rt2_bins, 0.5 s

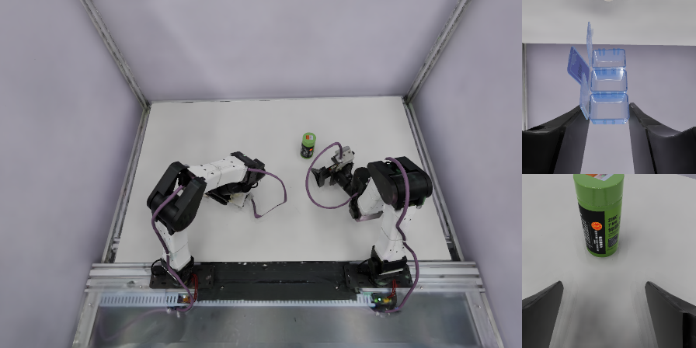R 387 -174 47, 85 51 -13, 52 -86 0, 86. L 282 259 106, 25 72 -65, -96 27 -7, 39. Camera -169 19 955, 50 4 -87, 0 -100 -4

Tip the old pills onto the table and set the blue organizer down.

0 128 128 128 128 128 128 0 125 101 130 57 130 135 255
